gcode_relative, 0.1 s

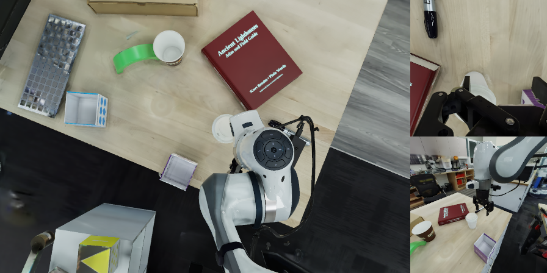R 567 222 117, -2 4 -100, -96 26 3, 88. Camera 552 320 1026, 4 1 -100, 21 -98 0

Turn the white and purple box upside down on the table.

G91 G1 X-9.8 Y9.9 Z2.6 A2.7 B-0.7 C0.2 S88.0
